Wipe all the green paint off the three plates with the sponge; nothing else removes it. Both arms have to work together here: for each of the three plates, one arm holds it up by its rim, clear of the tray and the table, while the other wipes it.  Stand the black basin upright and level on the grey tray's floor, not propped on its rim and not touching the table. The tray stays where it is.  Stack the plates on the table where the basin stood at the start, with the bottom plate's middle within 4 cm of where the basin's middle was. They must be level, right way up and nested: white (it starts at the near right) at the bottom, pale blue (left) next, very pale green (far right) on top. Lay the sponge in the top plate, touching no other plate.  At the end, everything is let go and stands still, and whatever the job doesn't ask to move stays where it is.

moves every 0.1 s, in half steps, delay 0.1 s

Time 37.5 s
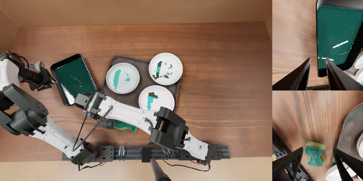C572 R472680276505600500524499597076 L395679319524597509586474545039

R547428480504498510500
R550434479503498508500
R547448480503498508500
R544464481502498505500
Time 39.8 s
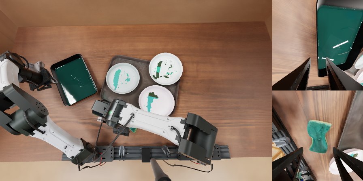C572 R488676269503600500522499598076 L395679318524597509586474545039

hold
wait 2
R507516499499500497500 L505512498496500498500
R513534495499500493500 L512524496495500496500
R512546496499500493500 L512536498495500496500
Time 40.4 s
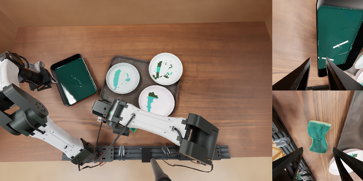C572 R488677269502600501522499598076 L395679318524597509586474545039

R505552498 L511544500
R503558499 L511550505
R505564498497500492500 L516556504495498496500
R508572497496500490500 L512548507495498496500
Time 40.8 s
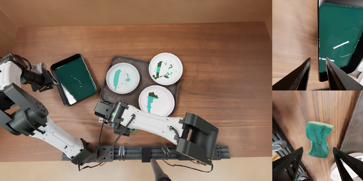C572 R488682269500600501522498598076 L395683319523597511586475544039

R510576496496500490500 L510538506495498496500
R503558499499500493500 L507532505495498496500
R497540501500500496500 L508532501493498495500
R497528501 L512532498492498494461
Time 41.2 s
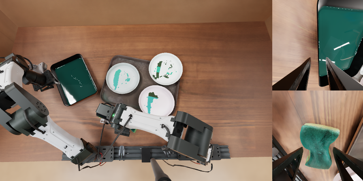C572 R487689270500600502522498598076 L394684320521597512586475544039

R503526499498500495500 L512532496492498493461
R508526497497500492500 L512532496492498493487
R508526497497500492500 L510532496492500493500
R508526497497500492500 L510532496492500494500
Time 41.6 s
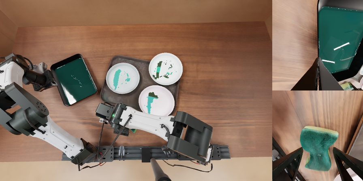C572 R486689270499600502522498598076 L394684320521597512586475544002

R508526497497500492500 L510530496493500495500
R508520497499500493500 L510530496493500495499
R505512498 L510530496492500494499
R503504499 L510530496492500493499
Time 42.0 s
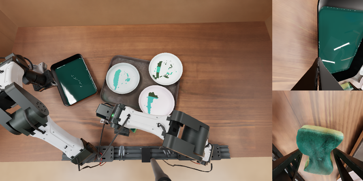C572 R487692270501600501522499598076 L394684320521597512586475545002

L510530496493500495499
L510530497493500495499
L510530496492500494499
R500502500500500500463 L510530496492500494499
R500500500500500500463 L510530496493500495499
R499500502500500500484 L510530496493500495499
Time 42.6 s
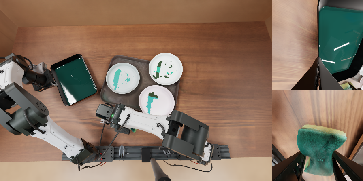C572 R487692269502600501521499598052 L394684320521597512586475545002

R499500502500500500492 L510530496492500493499
R499500502500500500492 L510530496492500493499
R499500502500500500492 L510530496493500495499
L510530497493500495499
L510530496492500494499
L510530496493500495499
L510530496493500495499
L510530496492500494499
L510530496492500493499
R489464506502500505490 L501504487495496496499
R479428509504500510490 L492478477497490497499
R476402512504500510490 L488480450495480496499
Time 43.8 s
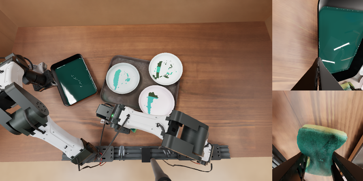C572 R488692269503600500521499598048 L394684320521597512586475545002

R472386515507502516490 L485480425494472493499
R473376513508502518490 L483480404494466493499
R476394512508504518490 L483480426497470497499
R489406515507514516490 L478480433500470500499
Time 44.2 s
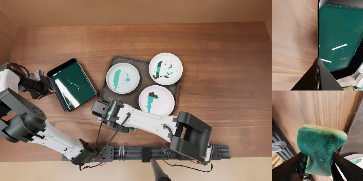C572 R487680270504600500521499598048 L393684309524597511579475555002

R507416516504524512490 L473480433502468501499
R514416519504532510490 L468478424504464502499
R516422524505538513490 L465478423503462503499
R520430525506542511490 L465478423505462504499
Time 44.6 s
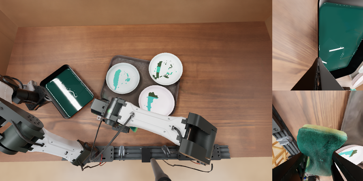C572 R489673270505600499528499596048 L390684297523597513569475568002

R525440523505542509490 L467478428505464504499
R526448521505544509490 L466478425505464504499
R525454523505544509490 L466478425507466505499
R528458520503544508490 L465478427507466505499
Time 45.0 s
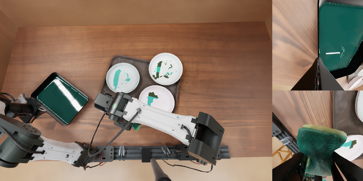C572 R493668272505600499544499590048 L385684284519597516555476580002

R534464518503544508490 L465478427507466505499
R536468517504544506490 L464478429507466505499
R534470516504544506490 L466478430506468507499
R535470519504548506490 L479502440506472502499
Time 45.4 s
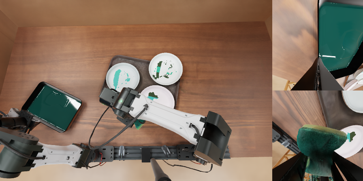C572 R497666275504600499560498580048 L380685271516597519539476589002

R542472519502552505490 L493526449505478498499
R534472516502542505490 L500526468503486497499
R534472516504544506490 L493526480500492500499
R539472516504548506490 L483524484496494505499
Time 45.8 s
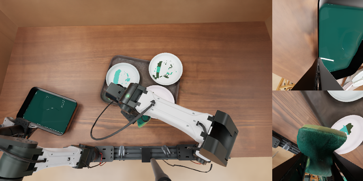C572 R501665278504600499575498566048 L378685265513596525531472591002

R544472520504556506490 L485524483496494505499
R545470523504560506490 L485524483494494504499
R546472521504560506490 L487524484495494502499
R547474522504560506490 L487524484493494501499
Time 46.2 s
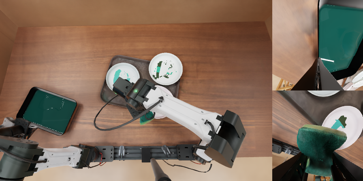C572 R507664281504600499588497547048 L378685265512596526531471591002

R546474519504560506490 L487524484493494501499
R546472519502560505490 L487524484493494501499
R546474519503560503490 L487524484493496501499
R546474519503560503490 L487524484493496501499
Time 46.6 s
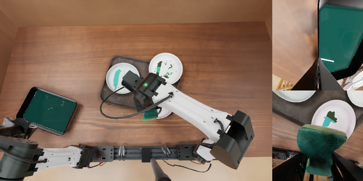C572 R514663285504600498598497521048 L378685265512596526531471591002

R545476516505560504490 L487524484493494501499
R547474517504560506490 L487524484493496501499
R547474517505562504490 L487524484493496501499
R546474519505562504490 L487524484493494501499
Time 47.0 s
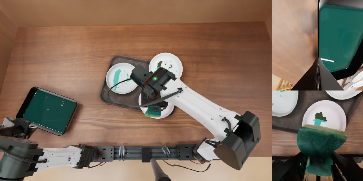C572 R520661289503600498600497494048 L378685265512596526531471591002

R545476516505560504490 L487524484493496501499
R547478517505560504490 L487524484493496501499
R548476515503560503490 L487524484493496501499
R548476515503560503490 L487524484493494501499
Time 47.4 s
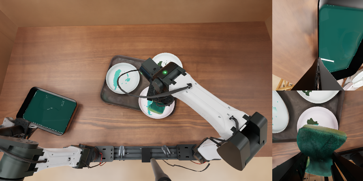C572 R526660292503600498594497467048 L378685265512596526531471591002

R546476514505560504490 L487524484493496501499
R545476516505560504490 L487524484493496501499
R546476514505560504490 L487524484493494501499
R544476514505558504490 L487524484493496501499
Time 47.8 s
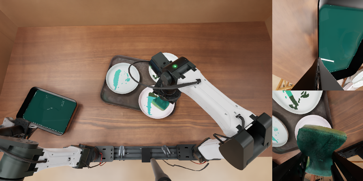C572 R533659296502600497582496442048 L378685265512596526531471591002

R531478508505544504490 L487524484493496501499
R527476507505538504490 L487524484493496501499
R526476506505536504490 L487524484493496501499
R527476509507536503490 L487524484493496501499
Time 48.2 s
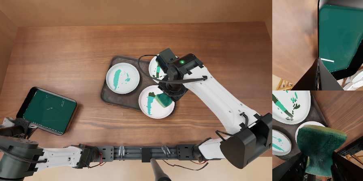C572 R537659298502600496568496427048 L378685265512596526531471591002

R522476509507532503490 L487524484493496501499
R521474506507530503490 L487524484493496501499
R523474507507530503490 L487524484493496501499
R522472509507530503490 L488524482493496501499
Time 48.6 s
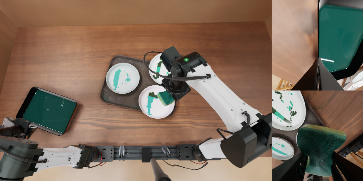C572 R540659299502600495558495419048 L378685265512596526531471591002

R520472508507526503490 L487524484493496501499
R512472507509520504490 L487524484493496501499
R508472507509514504490 L487524484493496501499
R506472507509510504490 L487524484493496501499
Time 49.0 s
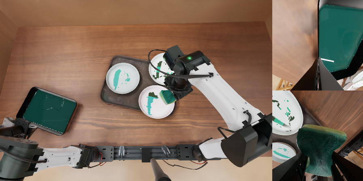C572 R542659300502600494551494414047 L378685265512596526531471591002

R506472507509510504490 L487524484493496501499
R506472507509508504490 L487524484493496501499
R506472507509508504490 L487524484493496501499
R504476506509506504490 L488524482493496501499
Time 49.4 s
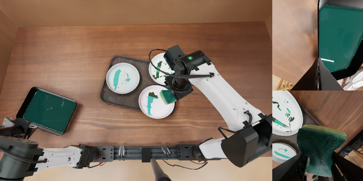C572 R543658300502600495550494413047 L378685265512596526531471591002

R500484504507504503490 L487524484493496501499
R499494502 L487524484493496501499
R499498502 L487524484493496501499
L488524482493496501499
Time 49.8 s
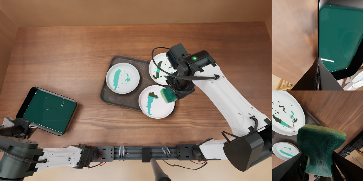C572 R543656300501600498548498412047 L378685265512596526531471591002

L488524482493496501499
L487524484493496501499
L488524482493496501499
L488512493497498503514
L490500503500500504508
L500498500500500500527
